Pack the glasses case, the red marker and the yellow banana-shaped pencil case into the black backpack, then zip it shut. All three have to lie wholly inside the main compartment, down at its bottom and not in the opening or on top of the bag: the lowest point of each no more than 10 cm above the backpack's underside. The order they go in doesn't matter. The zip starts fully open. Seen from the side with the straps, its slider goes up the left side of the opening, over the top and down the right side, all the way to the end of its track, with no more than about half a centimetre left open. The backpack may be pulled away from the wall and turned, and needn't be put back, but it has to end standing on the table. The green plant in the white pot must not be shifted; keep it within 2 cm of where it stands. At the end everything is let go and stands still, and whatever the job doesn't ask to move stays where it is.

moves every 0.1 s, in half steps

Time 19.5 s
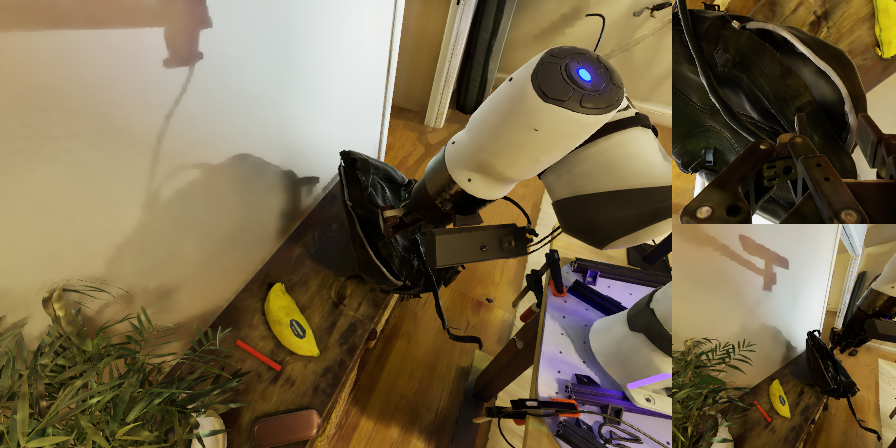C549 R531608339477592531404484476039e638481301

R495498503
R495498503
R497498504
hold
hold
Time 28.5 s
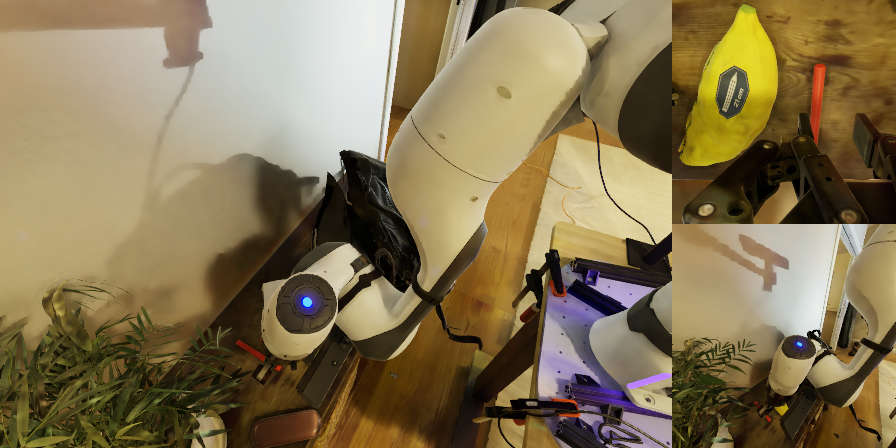C549 R473667307474595516449501414035e565523312

R496496499
hold
hold
hold
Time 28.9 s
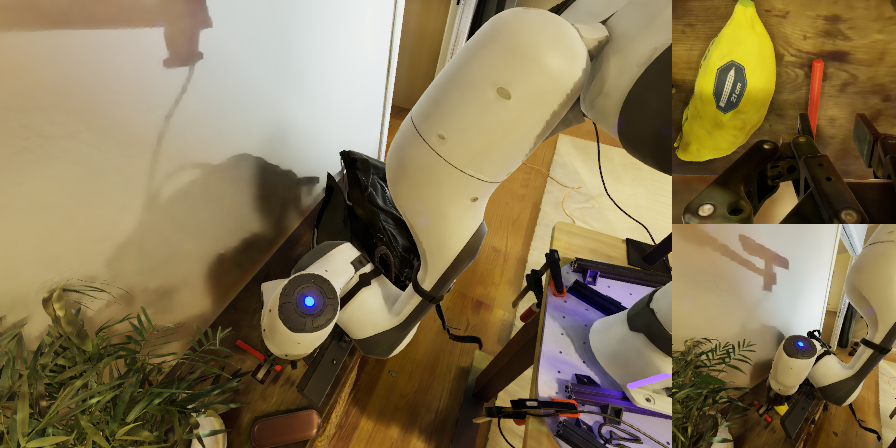C549 R472666307473595516450500413035e565523312

hold
hold
hold
hold
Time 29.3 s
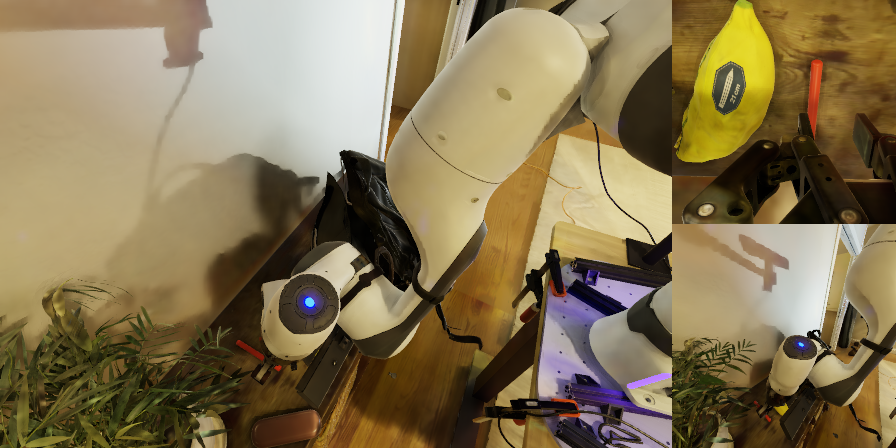C549 R472667307473595516449500414035e565523312

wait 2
R495526503
R491554506
R482580507
R475594505
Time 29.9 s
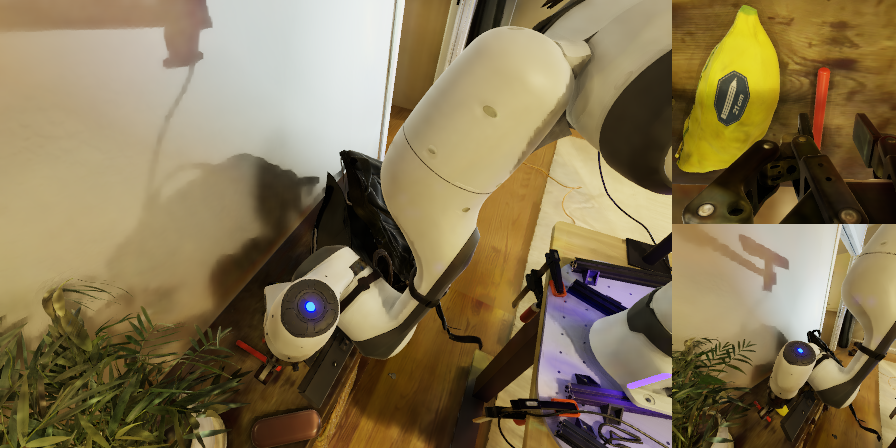C549 R473672308474595516449501414035e563526311

R473578503
R471570503
R471560503
R473550503
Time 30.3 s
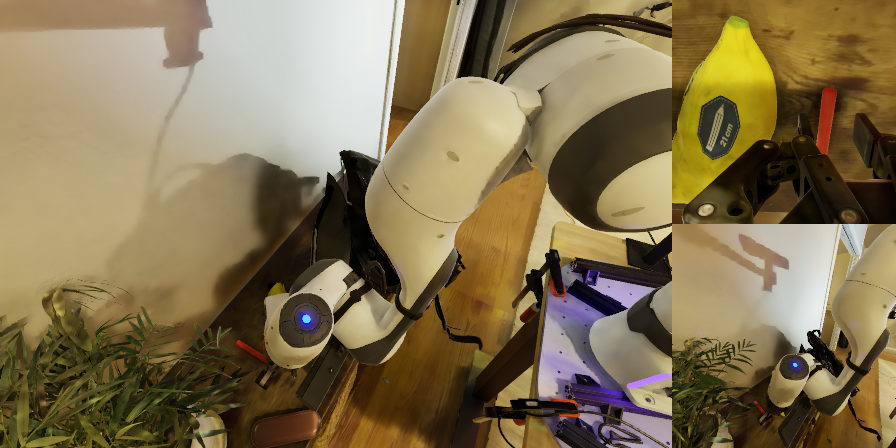C549 R471682309474595516449501414035e559535311

R475544504
R477540502
R479534502
R481524503
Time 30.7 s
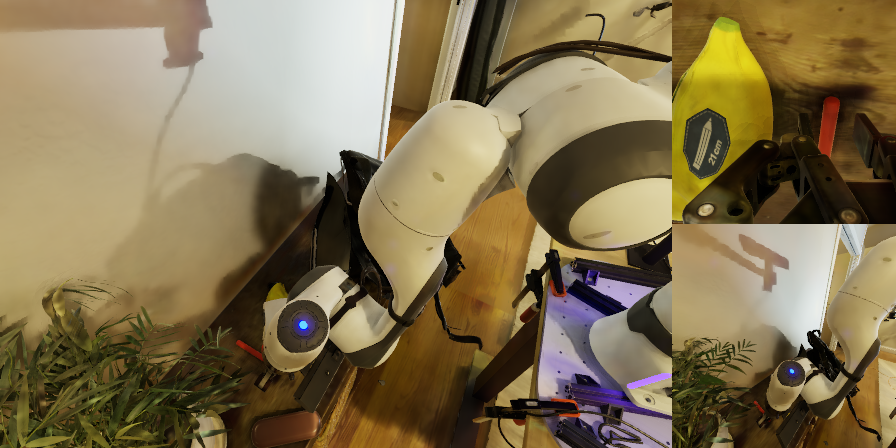C549 R469687309474595516449501414035e557540311

R484522501
R486520501
R486522501
R487524504
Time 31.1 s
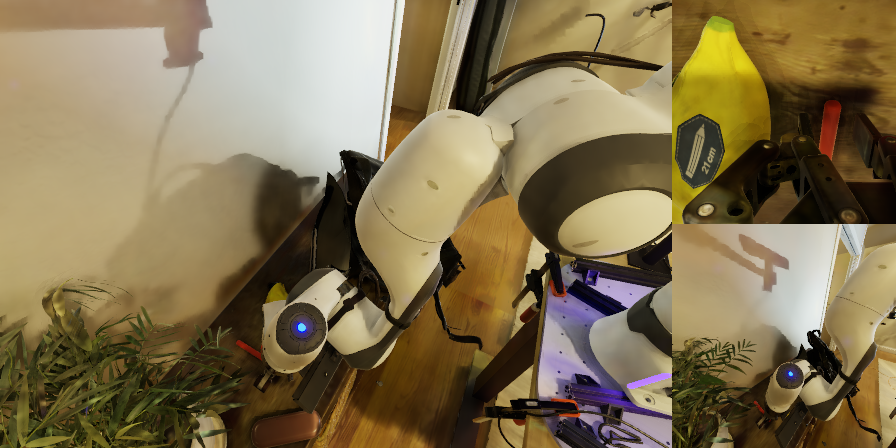C549 R469689310474595516449501414035e557543311

R487522502
R489516502
R490512500
R490508500
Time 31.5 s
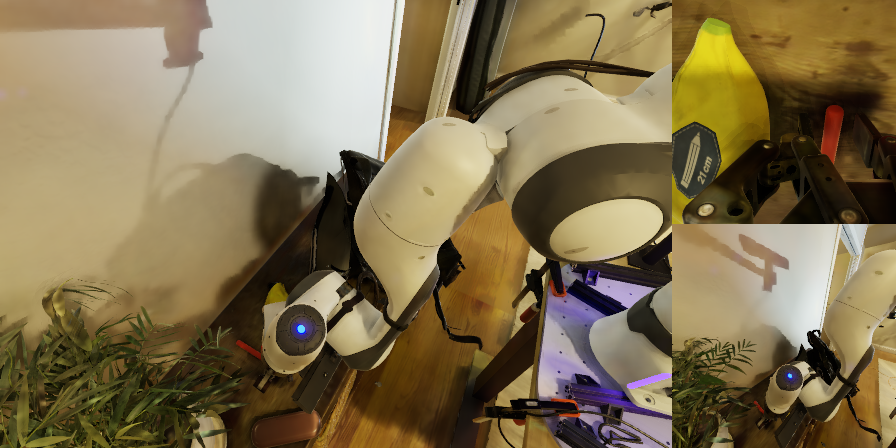C549 R468691310474595516449501414035e556544311

R490506500
R492506501
R494506501
R496504499
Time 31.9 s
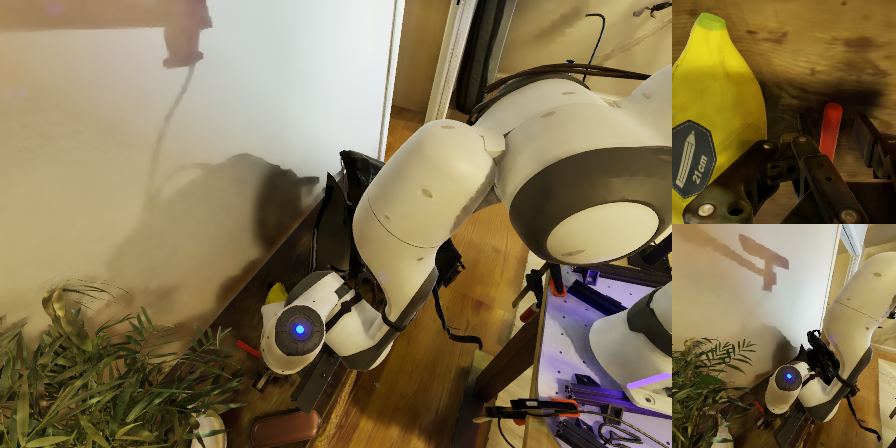C549 R467692310473595516449500414035e556545311

hold
hold
hold
hold
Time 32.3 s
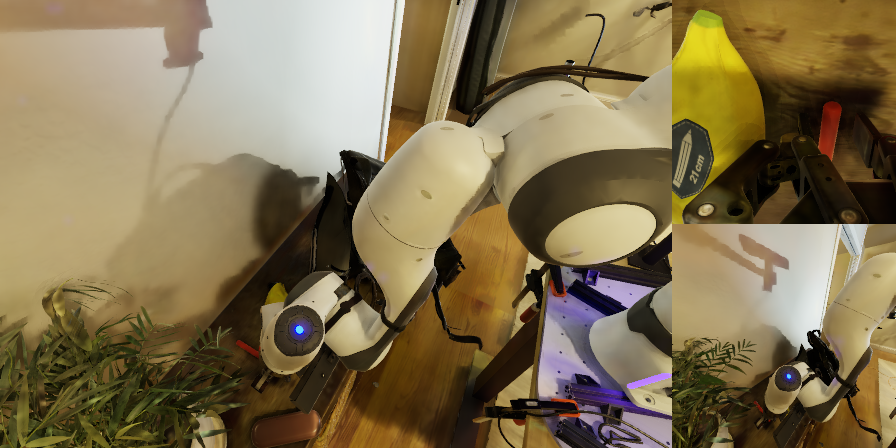C549 R467692310473595516449500414035e556546311

R502502500498500498464
R502500500498500498464
R502502500498500498467
R506496501498500498476
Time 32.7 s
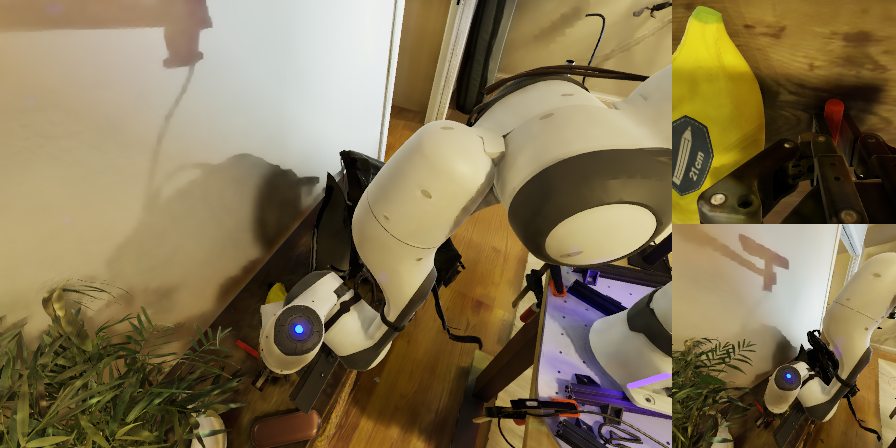C549 R467691310473595516449500414013e556546311

R508498499498500498486
R508498499498500498488
R508498499498500498488
R508498499498500498488
R508498499
R508498499
R508498499
R508498499
R508498499
R508498499
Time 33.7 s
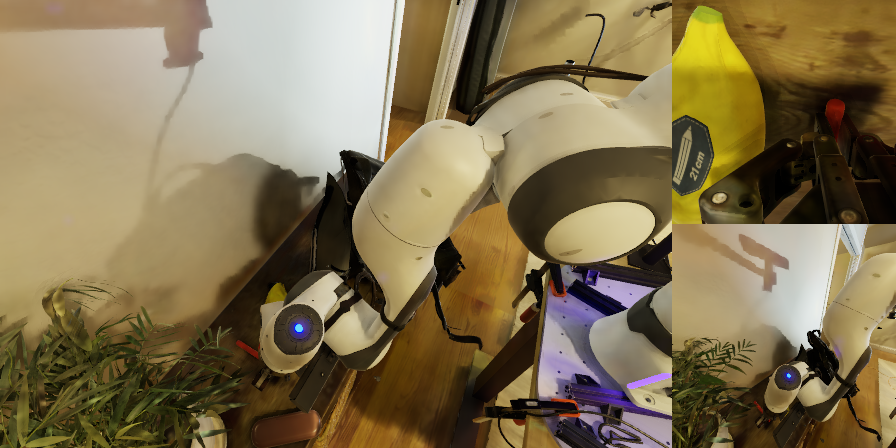C549 R467691310473595516449500414011e556546312

R508498499
R506498499
R506460499501498496490
R504422501501498494490
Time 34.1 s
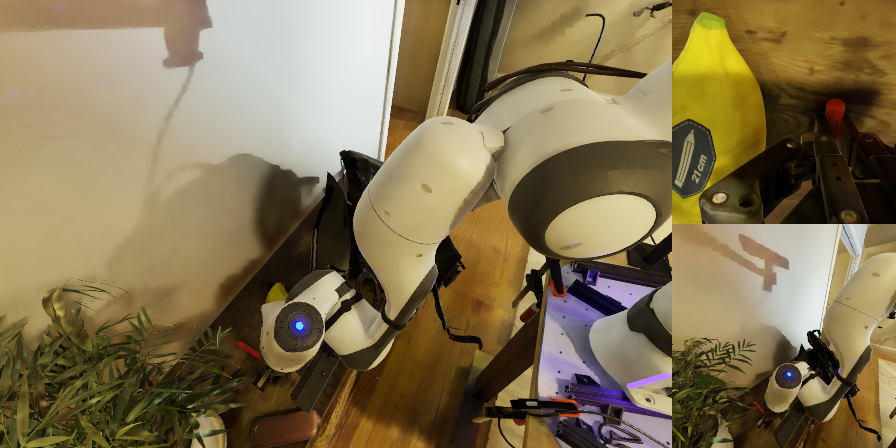C549 R467690309474595514450499414011e557544313

R501386504503496492490
R501360508506496491490
R508352514506496489490
R515354517506496489490
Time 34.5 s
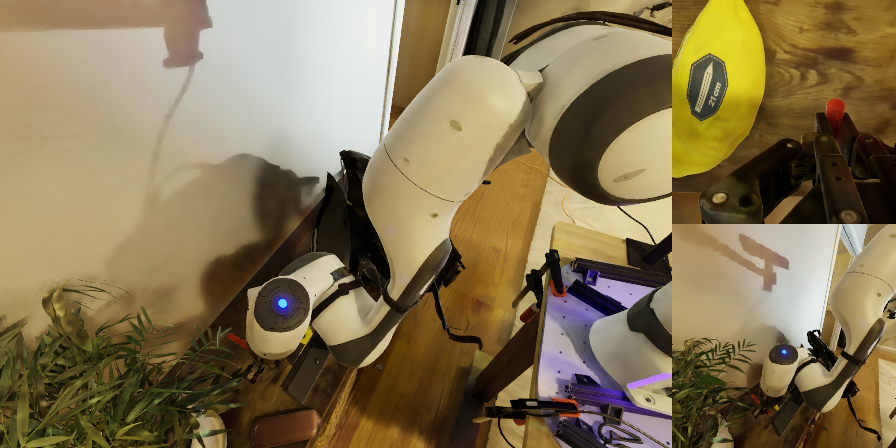C549 R466673309477596514452501412011e561532316

R531360528508492479490
R543366541509490471490
R553370553508486465490
R558372562509484461490
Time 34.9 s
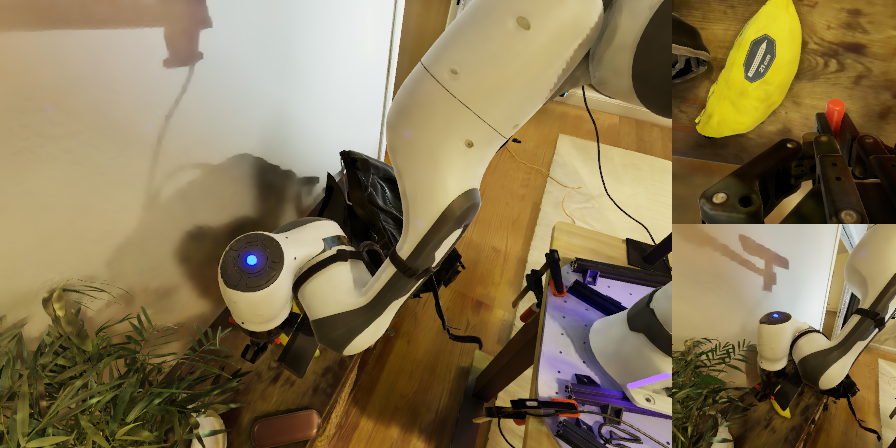C549 R472655314491598515458510410011e569519320

R559376566509482461490
R559378568509482461490
R558384570507484461490
R556388571507484461490
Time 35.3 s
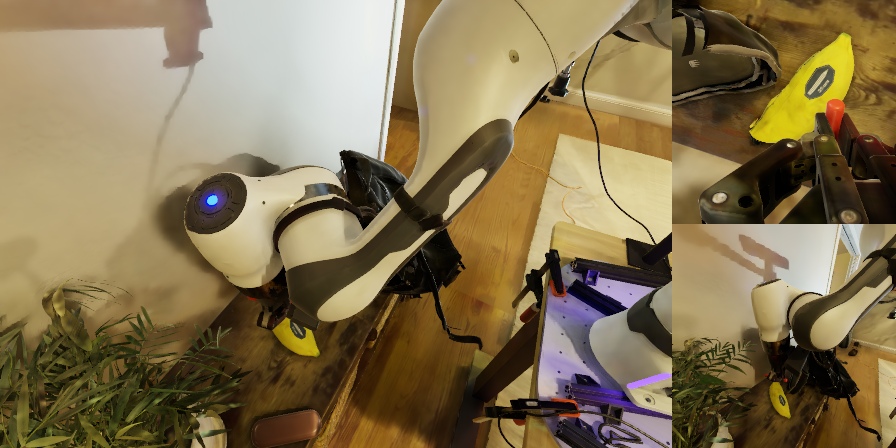C549 R483638323511598519472521406011e576510321

R551408575509484461490
R547430578509484461490
R524456557507490475490
R524476559507492475490
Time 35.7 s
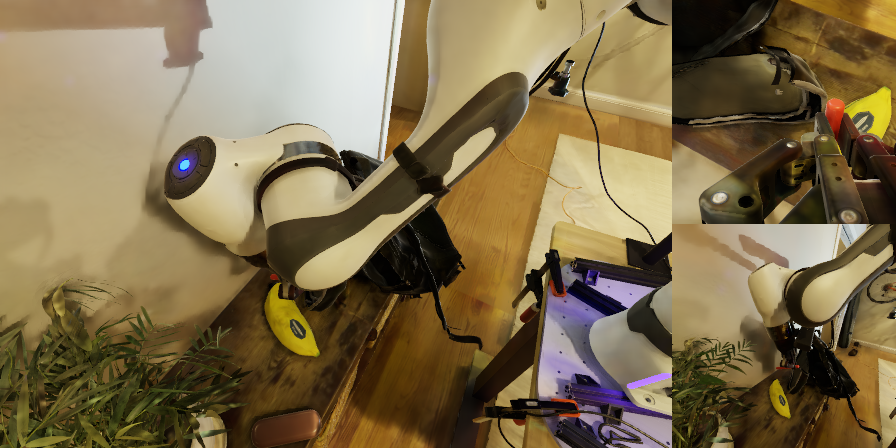C549 R493629331528593523486528405011e579507321

R530486567507490473490
R519490561506494477490
R516496568508492477490
R514498570508492477490
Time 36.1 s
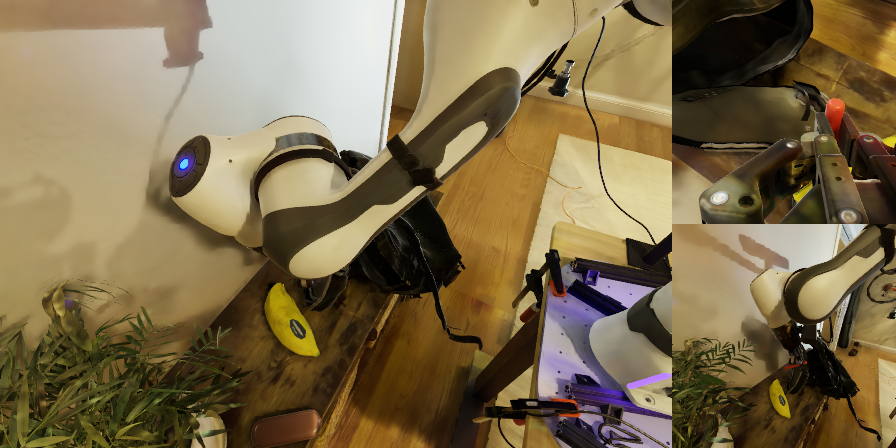C549 R502627337540588525496529405011e578508322

R513500572510492479490
R499500559511494486490
R494498556512496490490
R491496551512496490490
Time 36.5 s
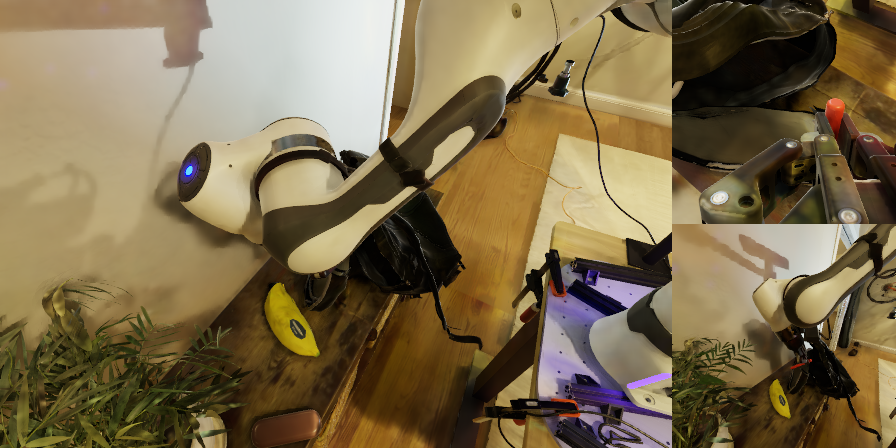C549 R507628342547584528503530405011e577509323

R491494551512496490490
R489494549512496492490
R485496546511498494490
R484496544511498494490
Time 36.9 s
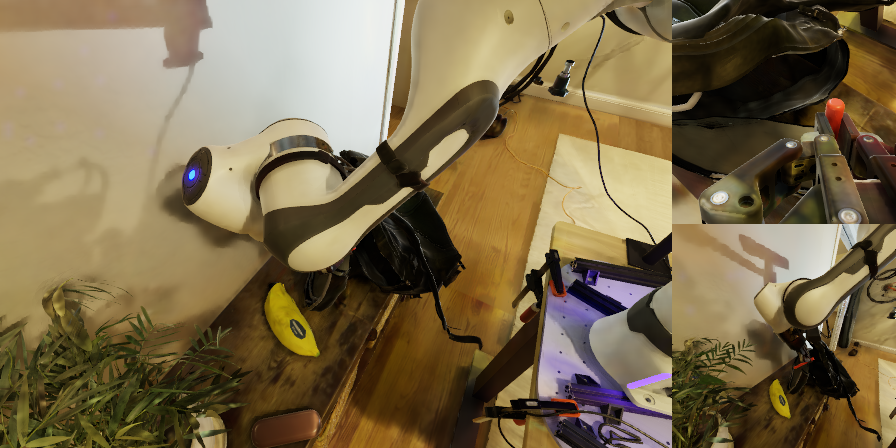C549 R510628346551581530508530405011e577510323

R484494544511498496490
R484494544513498496490
R480494541513498496490
R477494534513500498490
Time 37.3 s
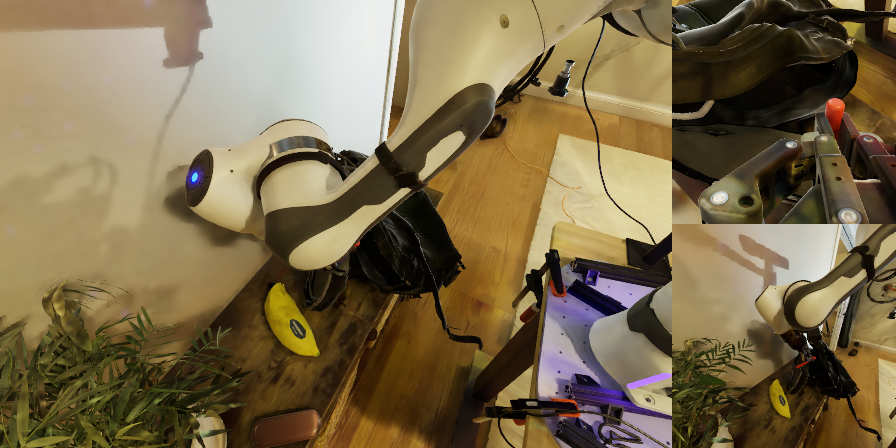C549 R512628348554579531511530405011e577511324

R474494532512500500490
R470494529512502502490
R470494529512502502490
R470494529512502502490
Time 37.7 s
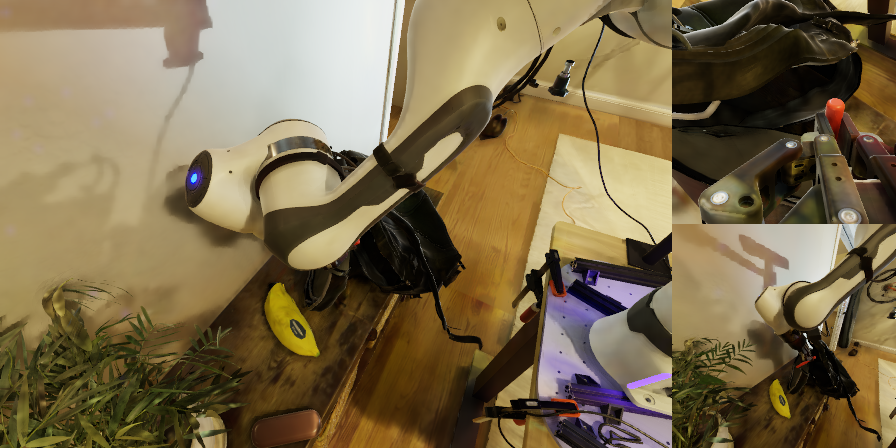C549 R512628349554578532511531406011e576511324

R471496523509502504490
R477498514508502503490
R485498505506502503490
R492496501
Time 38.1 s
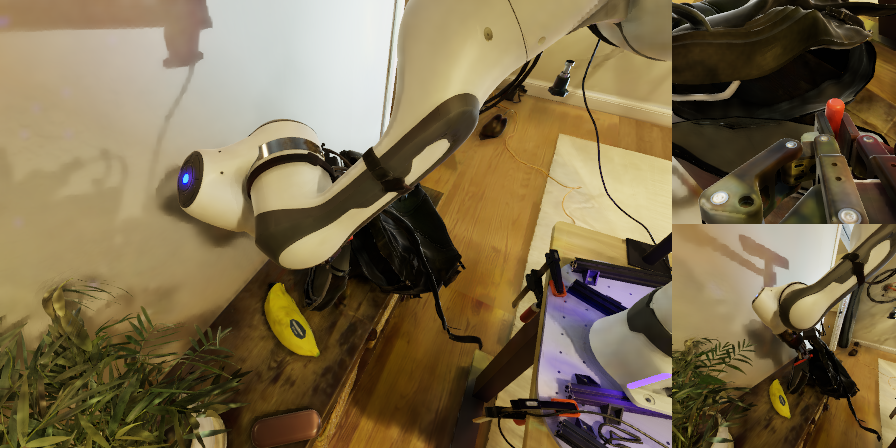C549 R508628352553577534511534407011e574513323

hold
hold
R504498501
R504500501
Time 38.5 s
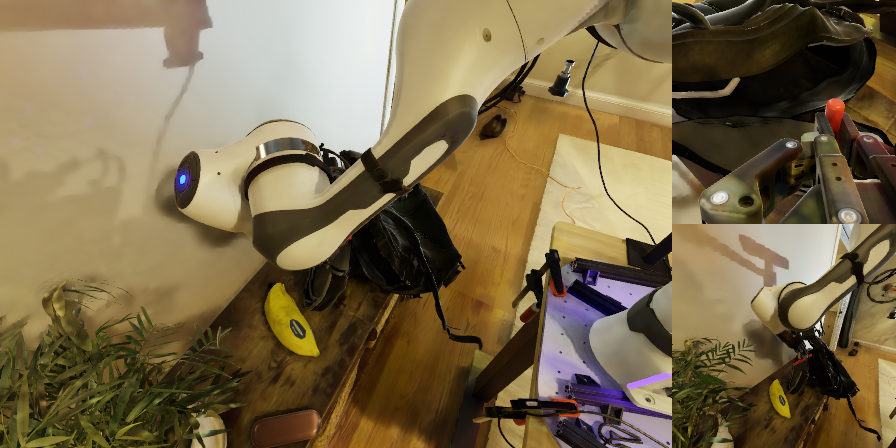C549 R508628351553577535510535407011e574513323

R504500501
R504500501
R504500501
R504500501
R504500501
R504500499
R504500499
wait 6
R504500513508500489490
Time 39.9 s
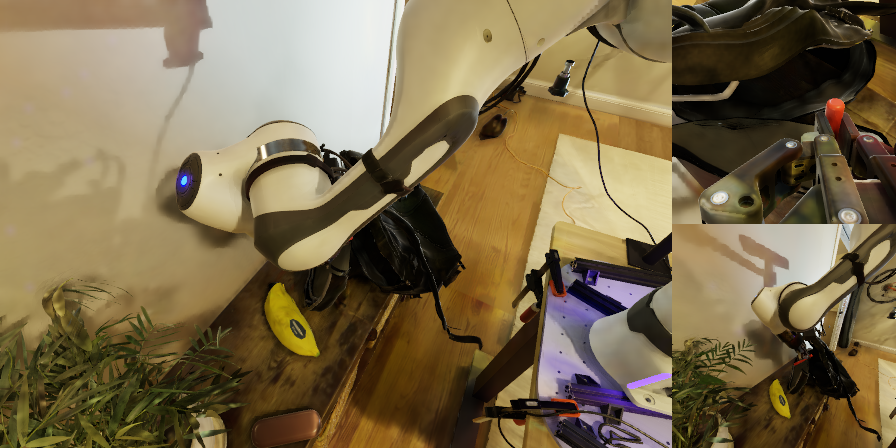C549 R509628352554577535510535407011e574514323

R505504525516500479490
R508510534522502467490
R499520536525502464490
R494530533528502460490
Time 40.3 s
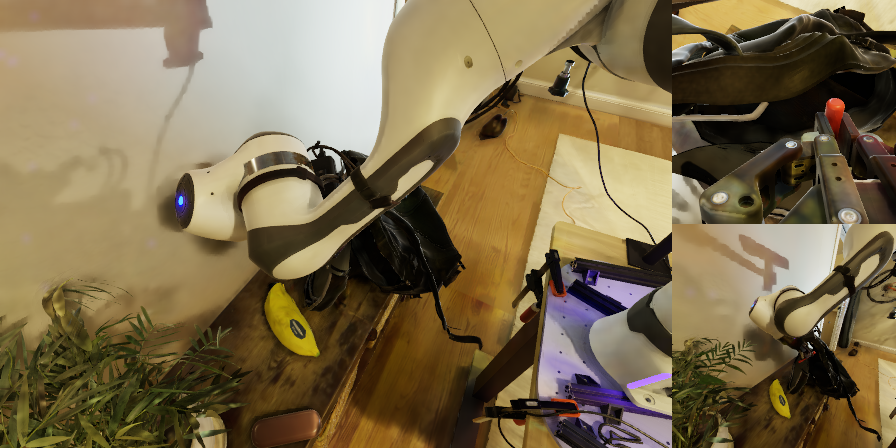C549 R513626357563565543516543411011e570519322

R492534533528502460490
R499540538526504460490
R508544546525506462490
R519546552523508462490
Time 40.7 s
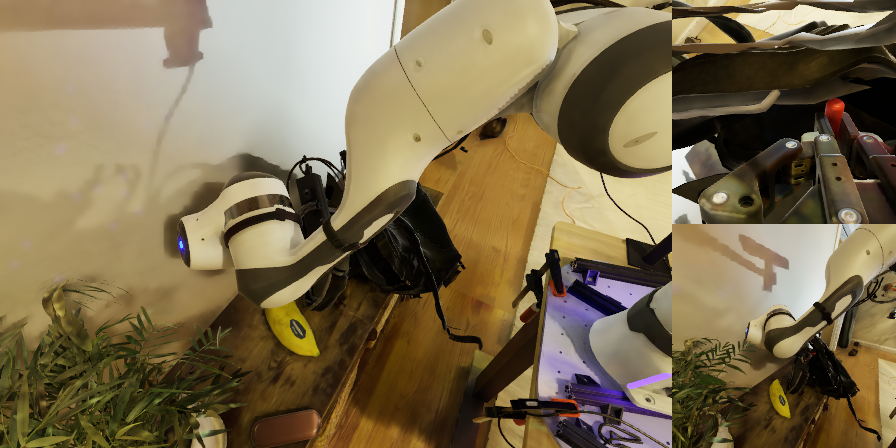C549 R516630364574545550523552418011e562532320

R526548556521508463490
R527550550514506468490
R527552544509504473490
R522554533499502482490
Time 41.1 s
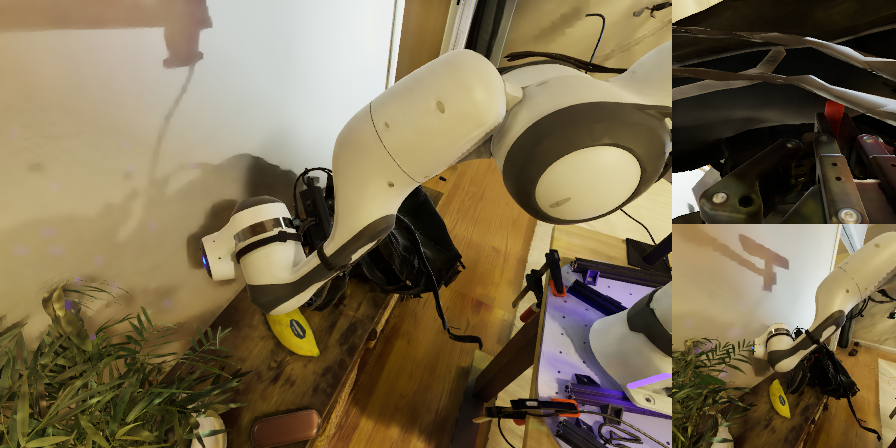C549 R522638372580531550528555421011e558544320

R522552526492500488490
R522552524487500494490
R523556529482500499490
R529564532480498500490
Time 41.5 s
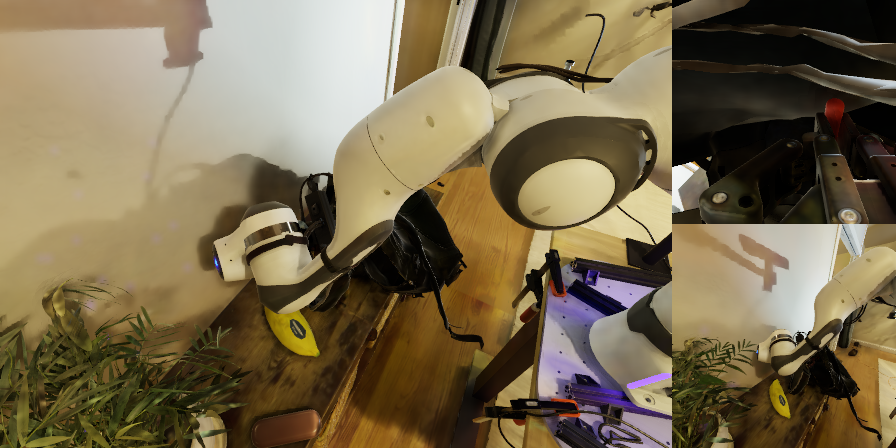C549 R524644375581532549529552419011e558548322

R533564530480498500490
R529554520482498499490
R522548512486498499490
R517540507490498498490
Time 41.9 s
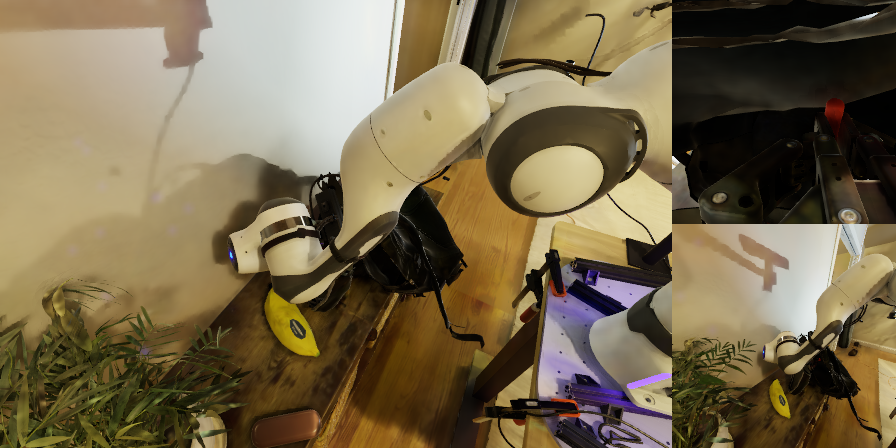C549 R529650379581535547528547417011e559548326

R515536507492498499490
R511530504494498499490
R509530506494498499490
R509530508
